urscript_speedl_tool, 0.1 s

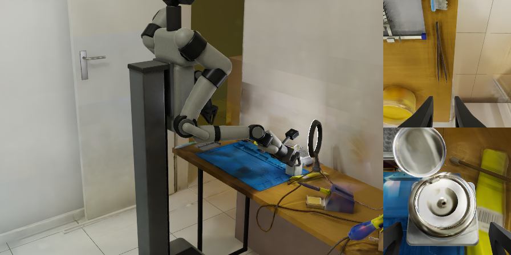R 429 763 1671, 63 65 43, 57 0 -82, 75. L 100 745 2124, 20 97 15, -60 0 80, 18. Base. Camera 837, 0 34 94, 100 0 0

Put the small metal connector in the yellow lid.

speedl(in_tool([-0.072, -0.005, -0.124, -0.05, -0.05, -0.06]), a=5) # right
rq_move(60) # right
speedl(in_tool([0.000, 0.000, 0.000, 0.00, 0.00, 0.00]), a=5) # left
rq_move(202) # left
set_base([0.000, 0.000, 0.00])
